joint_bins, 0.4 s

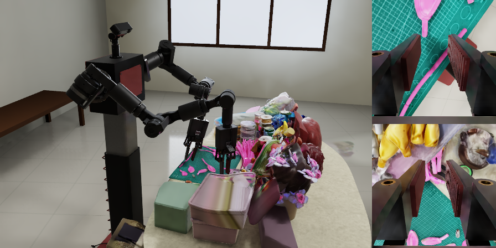R joints -36 87 110 -62 2 112 54, 594 -214 113, -1 0 -100, -70 -71 0, 23. L joints 20 87 -32 -72 -76 83 -27, 348 -5 50, -19 -22 -96, -78 -55 28, 30. Camera 939 -1677 888, -32 88 -34, 94 34 0

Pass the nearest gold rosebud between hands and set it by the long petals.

128 127 128 130 128 127 127 72 128 128 128 128 128 128 128 95
